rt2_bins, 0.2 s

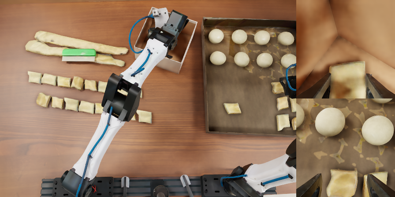R 353 -477 86, 63 8 -77, 13 -99 0, 52. L 592 -20 19, 65 15 -75, 18 -98 -4, 36. Camera 38 27 919, 29 0 -96, -2 -100 -1

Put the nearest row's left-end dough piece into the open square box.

0 128 128 128 128 128 128 112 129 127 128 128 126 128 161
